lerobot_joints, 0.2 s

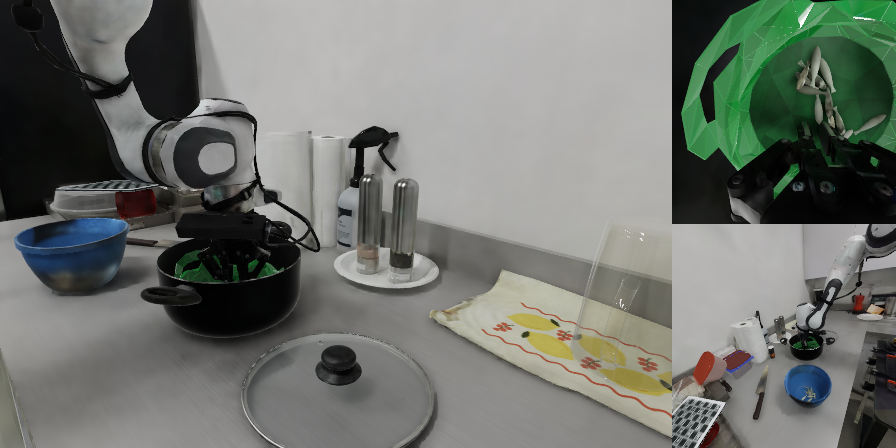R joints -11 44 11 -111 -21 155 -26, 604 23 20, 1 0 -100, -68 73 -1, 17. Camera 239 -596 368, 68 68 -29, 71 -70 2
{"j1.pos": -11.2, "j2.pos": 44.5, "j3.pos": 11.5, "j4.pos": -111.2, "j5.pos": -21.3, "j6.pos": 155.1, "j7.pos": -26.1, "grip.pos": 19}

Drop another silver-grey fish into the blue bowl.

{"j1.pos": -12.3, "j2.pos": 42.9, "j3.pos": 11.9, "j4.pos": -113.9, "j5.pos": -21.3, "j6.pos": 155.7, "j7.pos": -26.9, "grip.pos": 19}
